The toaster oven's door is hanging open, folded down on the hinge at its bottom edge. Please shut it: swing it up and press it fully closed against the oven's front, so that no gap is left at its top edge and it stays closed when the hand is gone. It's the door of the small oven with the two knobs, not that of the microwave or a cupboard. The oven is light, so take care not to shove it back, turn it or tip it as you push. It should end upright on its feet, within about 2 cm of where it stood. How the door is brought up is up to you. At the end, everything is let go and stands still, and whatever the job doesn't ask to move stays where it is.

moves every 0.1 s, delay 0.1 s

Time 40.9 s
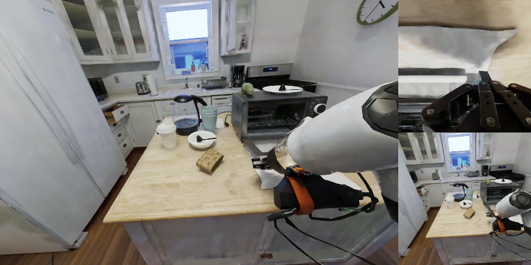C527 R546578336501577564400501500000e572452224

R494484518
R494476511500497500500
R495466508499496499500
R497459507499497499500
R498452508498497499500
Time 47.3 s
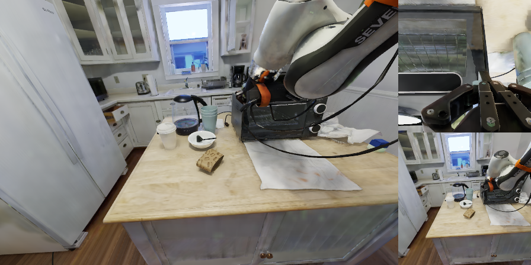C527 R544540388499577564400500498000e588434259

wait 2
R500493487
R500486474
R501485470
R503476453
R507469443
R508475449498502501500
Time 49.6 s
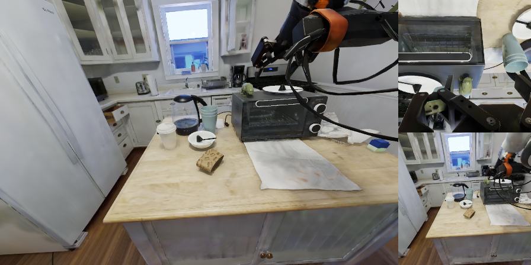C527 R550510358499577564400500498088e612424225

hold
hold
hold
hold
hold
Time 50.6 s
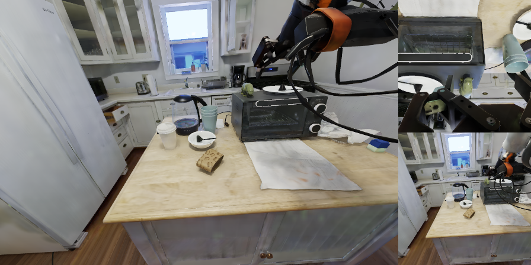C527 R551509358499577564400500498088e613424224

hold
hold
hold
hold
hold
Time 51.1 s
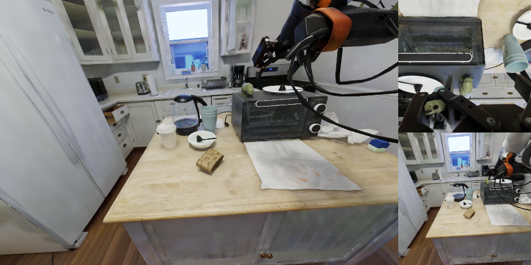C527 R551509358499577564400500498088e613424224

done
